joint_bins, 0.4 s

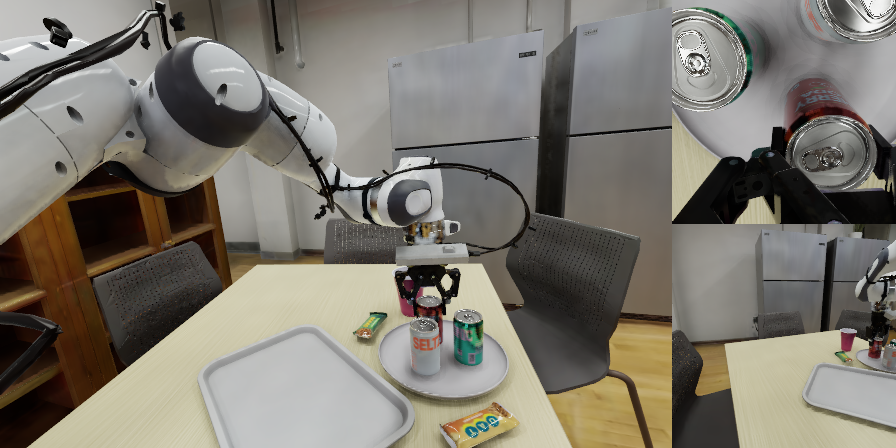R joints -6 59 -26 -71 24 124 -42, 686 -310 87, -1 -3 -100, -9 100 -3, 59. Camera -16 -340 474, 92 30 -23, 29 -95 -10

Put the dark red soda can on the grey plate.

129 129 126 128 130 128 127 89
